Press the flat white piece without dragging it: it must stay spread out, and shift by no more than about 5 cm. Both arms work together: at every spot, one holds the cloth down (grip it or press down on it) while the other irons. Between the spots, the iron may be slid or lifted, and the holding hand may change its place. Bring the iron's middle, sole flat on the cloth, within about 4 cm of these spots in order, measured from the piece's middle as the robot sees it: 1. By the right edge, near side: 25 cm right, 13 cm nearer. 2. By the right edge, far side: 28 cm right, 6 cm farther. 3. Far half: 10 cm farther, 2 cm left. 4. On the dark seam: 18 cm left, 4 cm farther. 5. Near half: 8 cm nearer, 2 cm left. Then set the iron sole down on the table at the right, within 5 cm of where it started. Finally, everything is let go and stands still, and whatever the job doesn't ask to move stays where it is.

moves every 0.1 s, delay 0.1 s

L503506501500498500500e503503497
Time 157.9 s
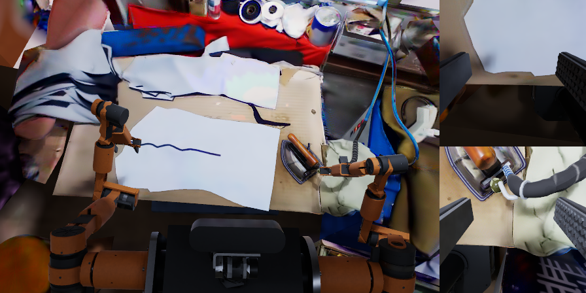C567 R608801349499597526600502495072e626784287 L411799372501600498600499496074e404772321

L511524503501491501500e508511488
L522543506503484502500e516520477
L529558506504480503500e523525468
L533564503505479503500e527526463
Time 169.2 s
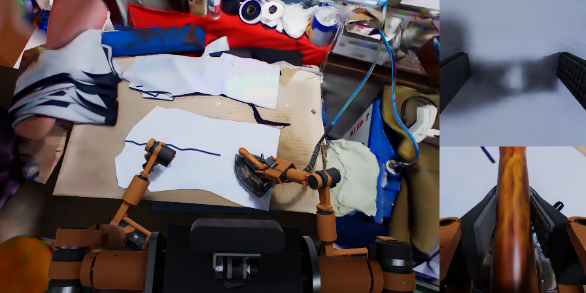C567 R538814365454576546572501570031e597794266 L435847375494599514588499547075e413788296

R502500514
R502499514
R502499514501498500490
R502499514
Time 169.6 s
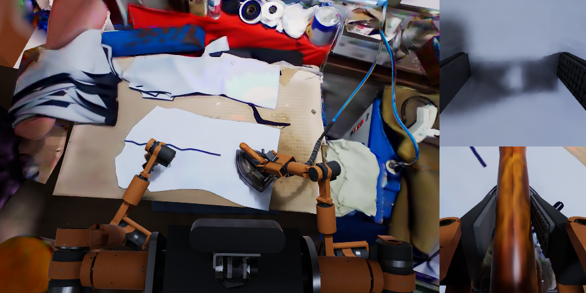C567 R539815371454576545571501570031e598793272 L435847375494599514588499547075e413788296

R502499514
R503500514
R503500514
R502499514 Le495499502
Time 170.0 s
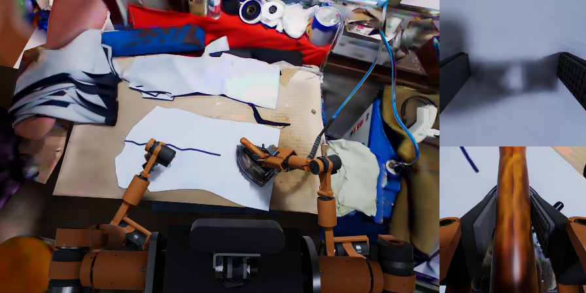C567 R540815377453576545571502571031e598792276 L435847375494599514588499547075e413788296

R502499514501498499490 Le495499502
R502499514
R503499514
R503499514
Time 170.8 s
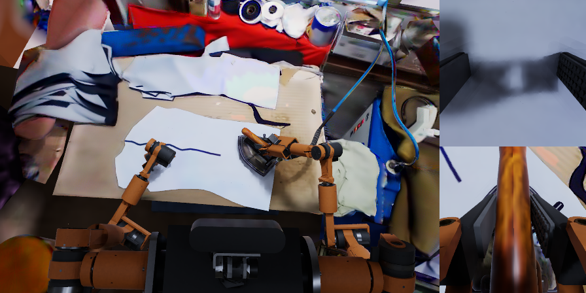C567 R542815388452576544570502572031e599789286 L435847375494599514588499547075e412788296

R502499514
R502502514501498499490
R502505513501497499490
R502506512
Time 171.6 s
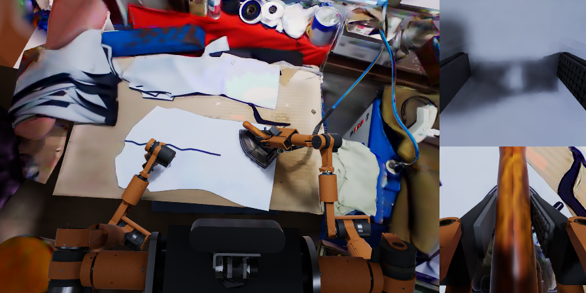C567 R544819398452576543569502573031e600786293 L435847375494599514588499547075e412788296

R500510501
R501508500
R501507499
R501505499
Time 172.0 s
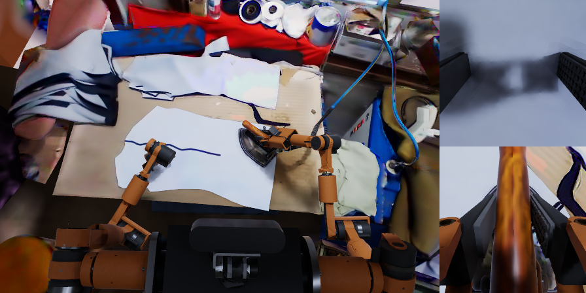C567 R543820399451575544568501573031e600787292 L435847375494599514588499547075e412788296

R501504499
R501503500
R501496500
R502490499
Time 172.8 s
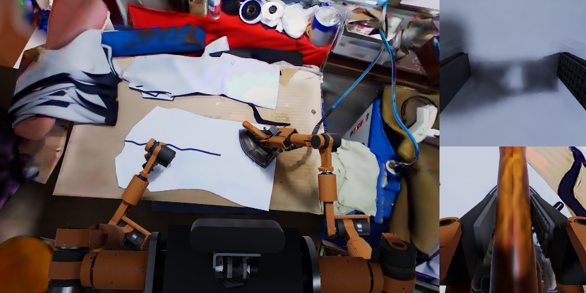C567 R543819398452576543568502573031e599786294 L435847375494599514588499547075e412788296

R487493502
R488493502501498500490
R488493502
R493496502
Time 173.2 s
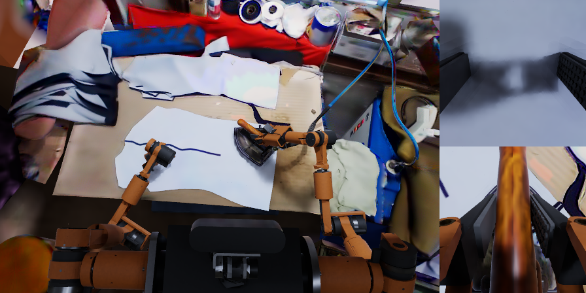C567 R538816399451576543568502573031e596785296 L435847375494599514588499547075e412788296

R491499501
R488500502
R486499502
R486499502
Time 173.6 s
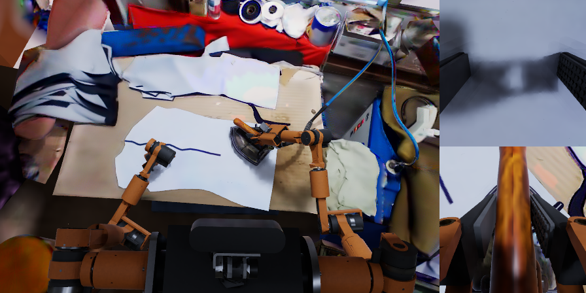C567 R533815400451576543568502574031e593784297 L435847375494599514588499547075e412788296

R486499502
R486499502
R486499502
R486499502
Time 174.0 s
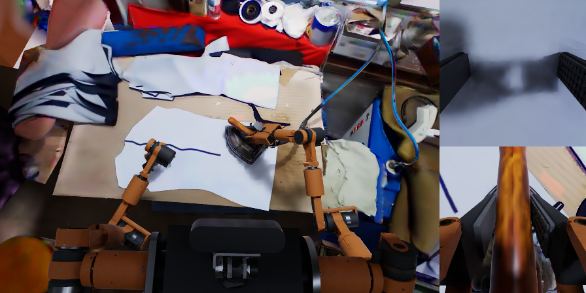C567 R527815401451576543568502574031e590783298 L435847375494599514588499547075e412788296

R486500502
R486499503501498499490
R486499503
R486499502
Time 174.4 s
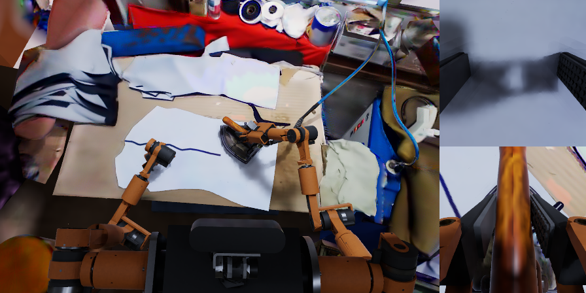C567 R522815402451576543567501574031e586782300 L435847375494599514588499547075e412788296

R486499502
R486499502
R486499502
R486499502
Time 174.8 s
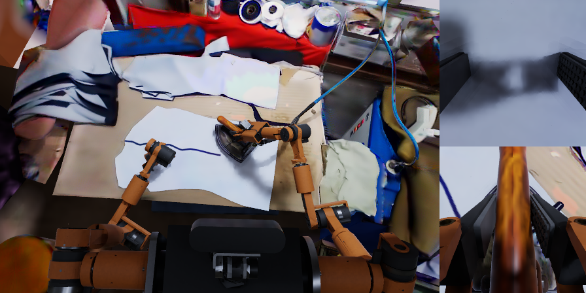C567 R516815403451576543567501574031e583781301 L435847375494599514588499547075e412788296

R486499502
R486499502
R485499502e499496507
R485499502e500496508
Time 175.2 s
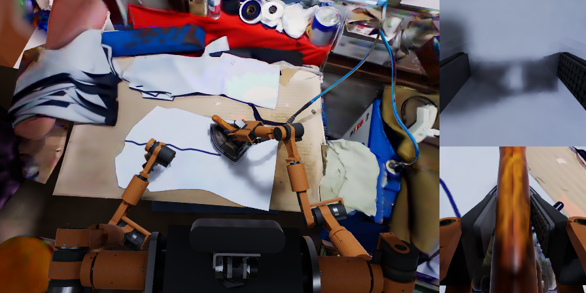C567 R510815404451576543567501575031e579779302 L435847375494599514588499547075e412788296

R486499502
R487499502
R486499502
R486499502
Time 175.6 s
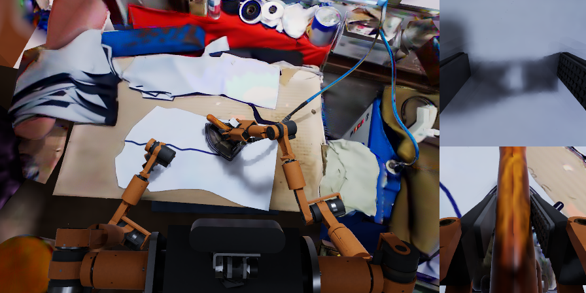C567 R504815405452576543567501574031e578778305 L435847375494599514588499547075e412788296

R486499502e499494508
R485499502500498500490e500494509
R486499503
R487499503
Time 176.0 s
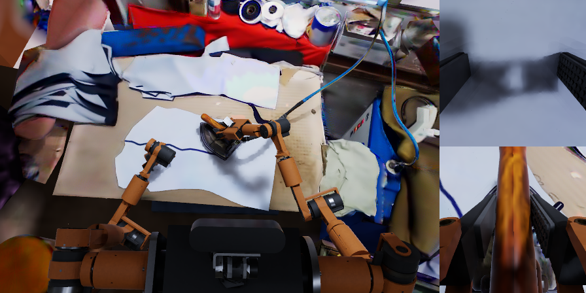C567 R498816406451577542566501575031e576776308 L435847375494599514588499547075e412788296

R485499502
R485499502
R485498502e499494508
R486498501e501494509
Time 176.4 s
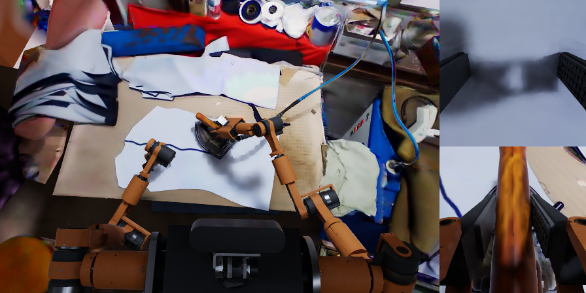C567 R492816407451577542566501575031e573773309 L435847375494599514588499547075e412788296

R486499502
R486499503
R485498502
R485498502
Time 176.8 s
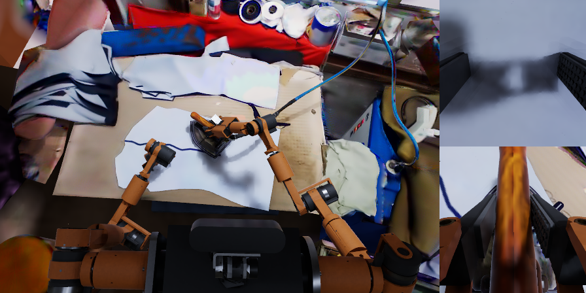C567 R487816409451577542566500575031e571770312 L435847375494599514588499547075e412788296

R486499502e498493508
R486499501e499492509
R486498502
R486499503
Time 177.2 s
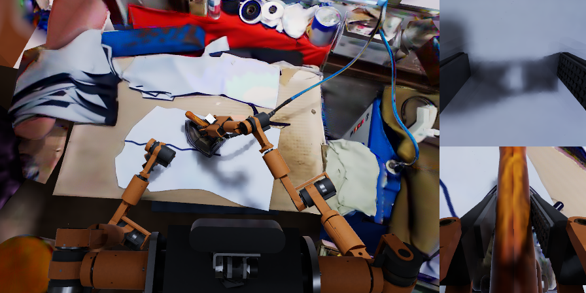C567 R481816410451577542566500575031e569767315 L435847375494599514588499547075e412788296

R485501502
R485503501
R486504501
R487504502501499500490e495492506
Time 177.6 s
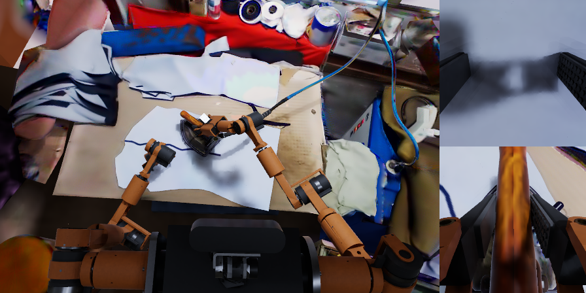C567 R476817411451577542566500575031e565764316 L435847375494599514588499547075e412788296

R486504502e495491506
R489502501
R494505500
R497510500
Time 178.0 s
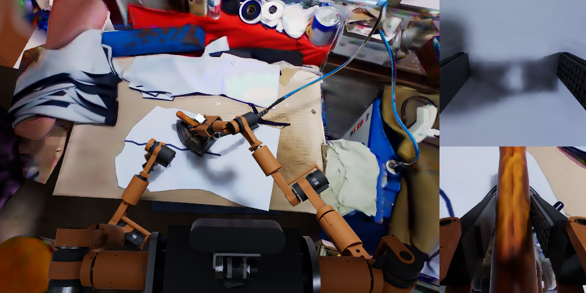C567 R471819412451576543565499576031e563762318 L435847375494599514588499547075e412788296

R499510500
R500508499
R500507499
R500505500
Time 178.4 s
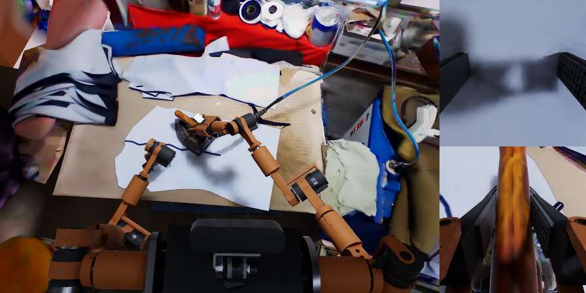C567 R470820413450575544565500576031e562761318 L435847375494599514588499547075e412788296

R500503500
hold
R501501499500499499540 L500494499
R501501499500499499540 L500488499
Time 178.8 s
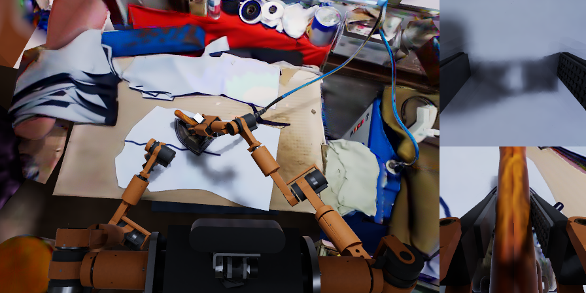C567 R469820413449574544565500576032e562761318 L435847375494599514588499547075e412788296

R500501498500499500539 L500487500
R501501499500499500521 L500487500
R502495500500500499506 L501486501500498501500
R502488500 L501486501501496501500
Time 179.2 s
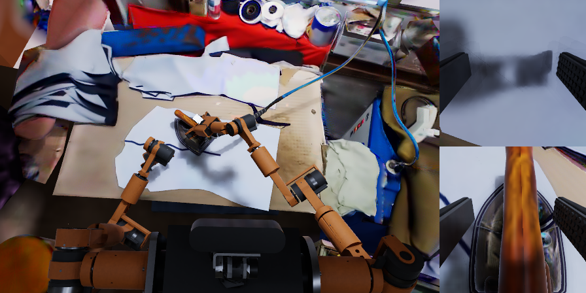C567 R468820412449574543565500576071e562761318 L434843374493599512588500548075e413788297

R502487499 L501486500502496501500
R501487499e507498506 L500487500502496501500
R502487499e507498507 L500487500502496501500
R502486499 L500486500501496502500
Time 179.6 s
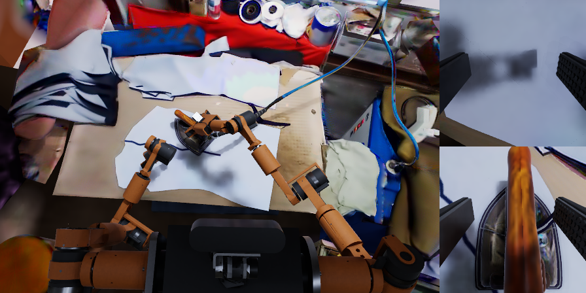C567 R469814412449574543565500576071e563761319 L434837374491599514585500553075e415787298

R502487499 L500486500501495502500e501497507
R502487499 L500486501502495501500e499497506
R502487499498500499500 L500486501502496501500
R501486499497499497500 L500486502501496501500
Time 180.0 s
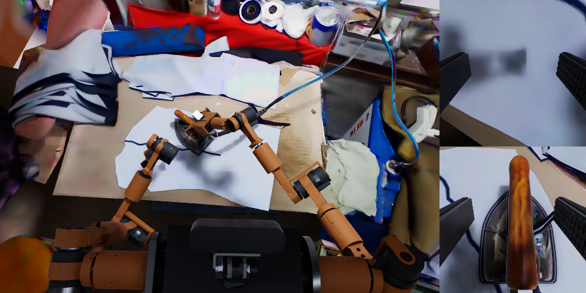C567 R469809411449575543565500576071e564760321 L435831374487598516580501559075e416786300

R501486499497499496500 L500486503501496501500
R501486499497500496500 L500486503502496501500
R501486499498500496500 L500487502502496501500
R501485499498499497500 L500487502501496502500
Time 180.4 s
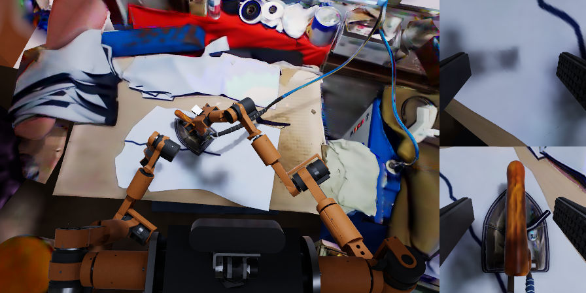C567 R470803411454579539565500576071e562753325 L434825375485597517576501564075e419785303

R501486499497499497500 L500486502501496502500e499495510
R501486499497500496500 L501486503502496501500e497495510
R500491499 L500492502
R500497500
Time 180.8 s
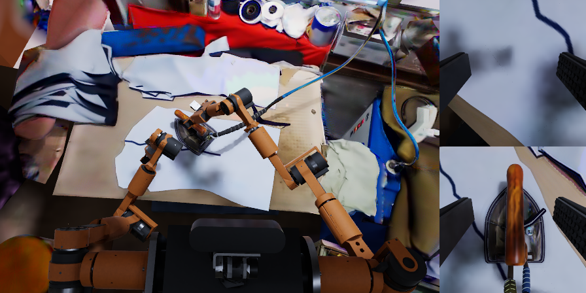C567 R471797411458583536565500576071e560747328 L435819376482597518573500569075e419784306

hold
hold
R501500497e502501500
R505498491498500500500e506504501
R511496483495500500500e510506502
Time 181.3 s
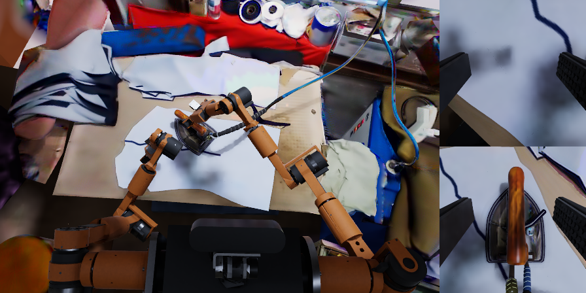C567 R471796410458583536565500576071e560747328 L435819376482597518572500569075e419783306

R518496475494499499500e516509502
R524498466493499497500e520512502
R530499458492499496500e524513502
R537502450491498494500e527515501
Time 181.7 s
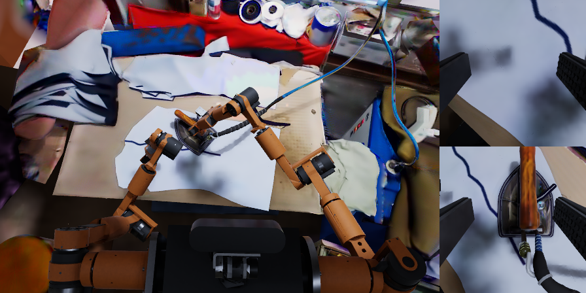C567 R479794397460587527564506576071e567751329 L435819376482597518572500569075e419783306

R544504443492497492500e529516500
R552509439492497489500e530516498
R556512439492497488500e529515497
R559512439493496487500e529514496
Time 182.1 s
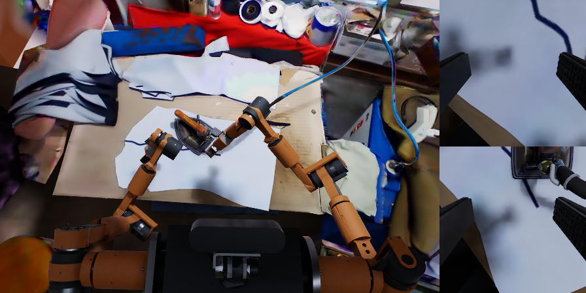C567 R497796371471595514563508577071e579757328 L435819376482597518572500569075e419783306

R560512444495496486500e527513495
R557511451496497487500e524511495
R548508460498497489500e520509495
R538506471498497491500e515507496
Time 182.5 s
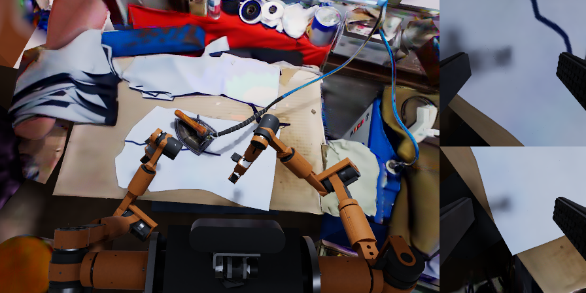C567 R521801348489599505561503579071e590763326 L435819376482597518572500569075e419783306

R523504484499498495500e509504498
R509501494e504502499
hold
hold
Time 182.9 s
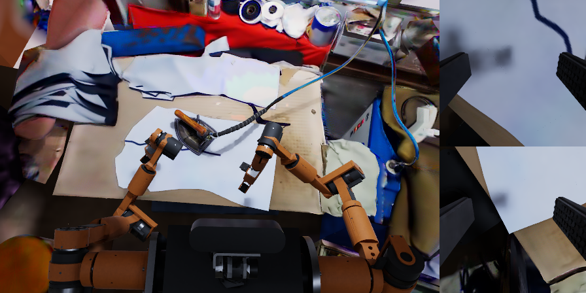C567 R529803341496600504559500581071e593764325 L435819376482597518572500569075e419783307

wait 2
L503500504e501498503
L513498513e504493513
L524495525e508485524
L533492535501501500500e511477533
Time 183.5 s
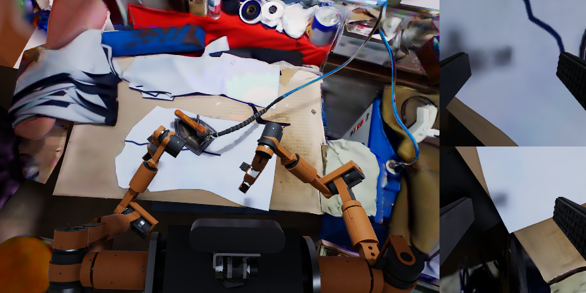C567 R529803341496600504559500581071e593764325 L438818380482597518572501569075e421780311

L538487541e514471538
L539484544e516463542
L538482542501498501500e517458542
L533480539501496501500e517455539
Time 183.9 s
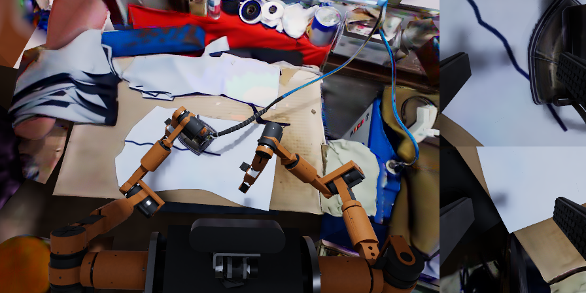C567 R529803341496600504559500581071e593764325 L455813396482596519572500569075e427767326

L526477536502495502500e516454535
L519479530502494502500e514457528
L513481524501495502500e512462522
L507485518501496501500e510470515
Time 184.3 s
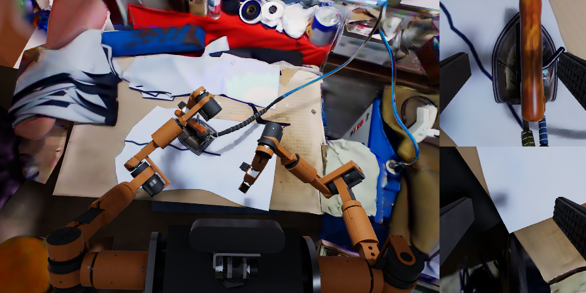C567 R529803341496600504559500581071e593764325 L466805410478595520566500575075e434750340

L504490510501497501500e505483508
L502495504e503492503
L501499501
hold
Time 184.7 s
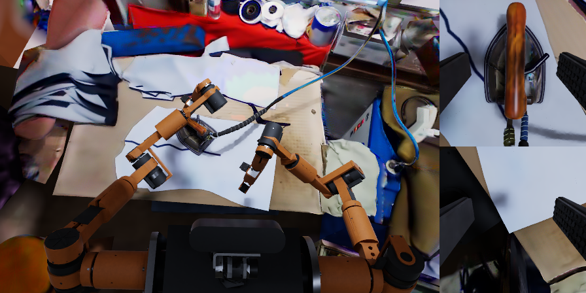C567 R529803341496600504559500581071e593764325 L468801414476595520564500577075e437742343

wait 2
L501505500499500498500
L501512500497500496500
L501514500497500496500
L501514500497500496500
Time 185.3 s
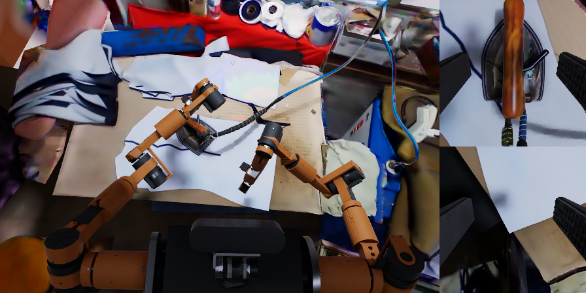C567 R529803341496600504559500581071e593764325 L469804414479596518564499577075e436742343

L501514500497500496500e490494505
L501513499497500497500e489493506
L501513499497500497500
L501514500497500496500
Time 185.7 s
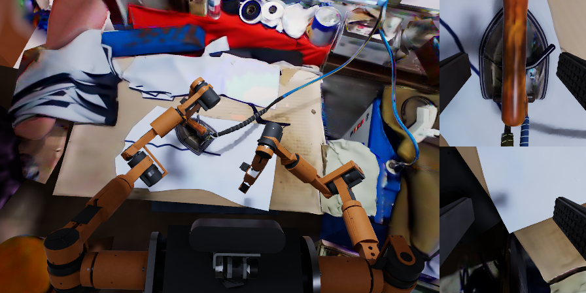C567 R529803341496600504559500581071e593764325 L469810414485598513564500577075e433741345

L501514500498500497488
L501513500499500499488
L501512500499500499491e496497503
L500511499e494496503
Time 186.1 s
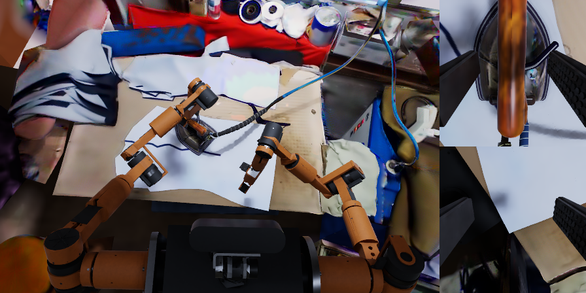C567 R529803341496600504559500581071e593764325 L470816414488599510564500577061e433741345

L500510499
L500509500499500499500
L501507500
L501503500500500500460
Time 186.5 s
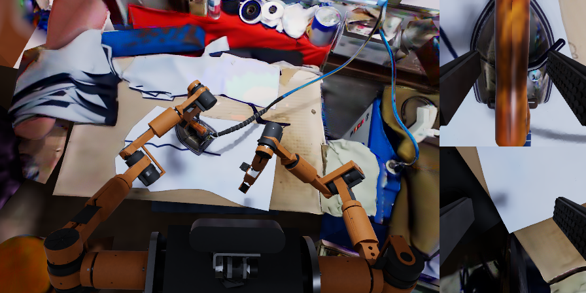C567 R529803341496600504559500581071e593764325 L470820414489599510564500577060e432741345

L500500500500500500460
L500500500500500500460
L500500500500500500470
L500500500500500500471
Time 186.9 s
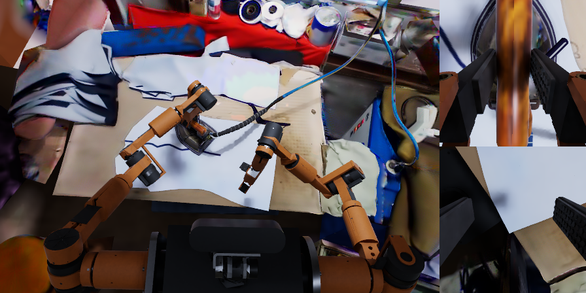C567 R529803341496600504559500581071e593764325 L470821414489599509564500577031e432741345

L500500500500500500471
L500494500
L500488500
L500487500e493492505
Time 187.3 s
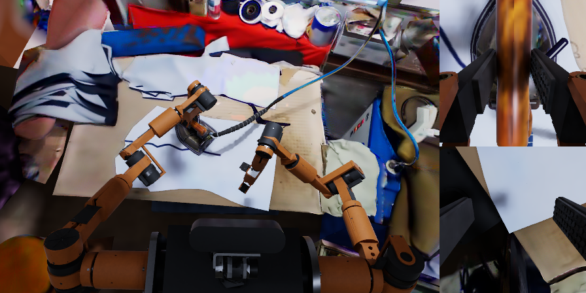C567 R529803341496600504559500581071e593764325 L470820413489599509564500577031e431741345

L499485500e493491506
L499484501
L499491501
L499498500
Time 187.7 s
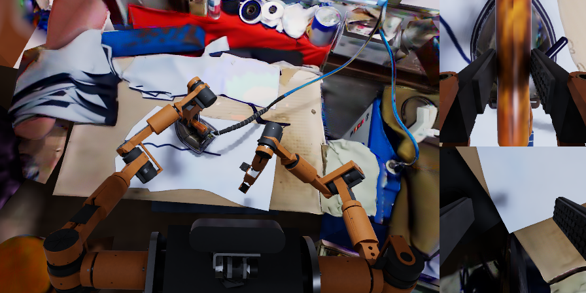C567 R529803341496600504559500581071e593764325 L471815413490599508564500577031e430738347

hold
hold
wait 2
R500506500500501501500 L494499498500499500490
R499511500501502502500 L488499496
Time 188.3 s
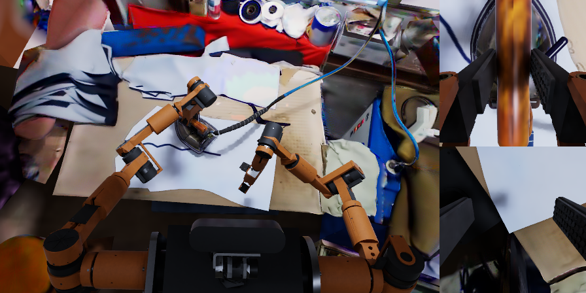C567 R529803341495600503559500581071e594765324 L471814413490599508564500577031e429738347

R500513500502503502500 L486500495500498500490
R500513501502503501500e502513487 L486500495
R500513500501502501500e501514486 L487500495500499500490
R499513499501502502500 L487500495500498500490
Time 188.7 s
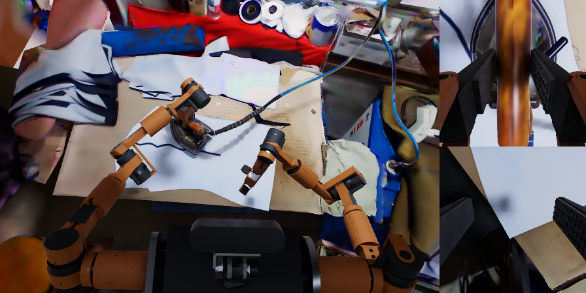C567 R529809341494600506562499578071e596769320 L465814411490599509562499579031e424742346

R500513500501503502500 L486500494
R501509500 L490500496
R500509500501502501500 L490500496500499501490
R500511500502502502500 L487500495
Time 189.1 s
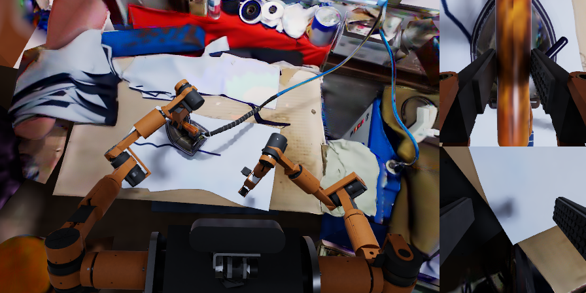C567 R529813341491599507565500576071e598773316 L461814409490599508560499580031e419744345

R500512500502502502500 L486501495500499500490
R500512500501503501500 L486501495
R500512500501502501500 L486500494499499500490
R500511500502502502500 L486500494499498500490
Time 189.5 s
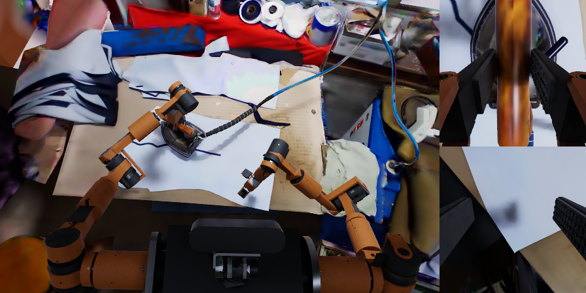C567 R529818341489599510567499574071e600776313 L456814407490599508558499581031e414747344

R501512500502503502500 L486501494
R500512500 L486501495500499501490
R500511500501502501500 L486500495
R500511500501503502500 L485500494500499500490
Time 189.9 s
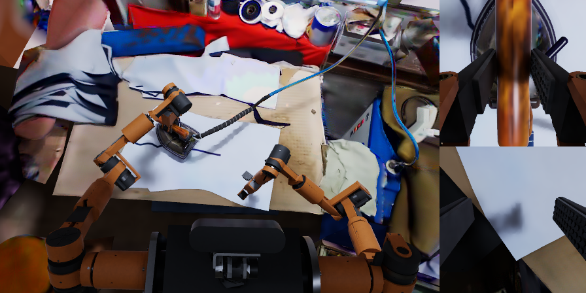C567 R529823341487598513570499572071e603778309 L450814405490599508556499583031e409749343

R500512500501502502500 L485500494
R500512500502502501500 L486501494499499501490
R501512500502503501500 L486501494
R500512500501502502500 L485500494500499500490
